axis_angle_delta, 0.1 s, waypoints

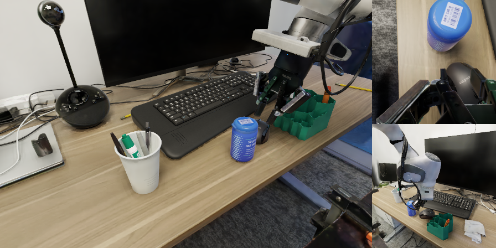R 576 68 84, 5 41 -91, 100 4 7, 37. Camera 252 455 368, 75 -39 -54, -48 -87 -4

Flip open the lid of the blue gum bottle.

position: -2.6 0.4 1.6; rotation: 0.49 0.15 -0.86 14.2; gripper: 0.0
